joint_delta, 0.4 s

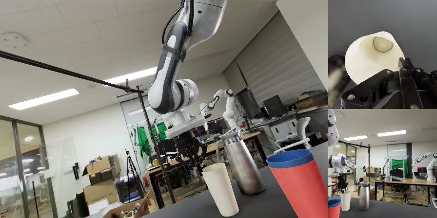R joints 21 43 10 -87 -14 126 36, 618 317 148, -1 -12 -99, 0 99 -12, 3. Camera 18 389 272, 98 -4 21, 3 -95 -32

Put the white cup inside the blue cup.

R495416510471513447497498
